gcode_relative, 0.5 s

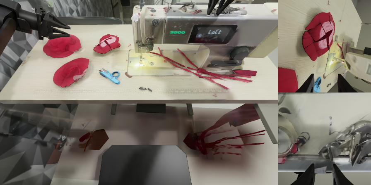R 586 -188 238, -2 -1 -100, -5 -100 1, 23. L 681 334 125, 29 -80 -53, 18 -50 85, 30. Base. Camera 219 27 399, 50 1 -86, 0 -100 -1

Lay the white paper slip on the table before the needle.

T1 G91 G1 X-1.5 Y-2.6 Z-7.6 A-0.7 B0.6 C-0.2 S39.9
T2 G91 G1 X0.0 Y0.0 Z0.0 A0.0 B0.0 C0.0 S30.3
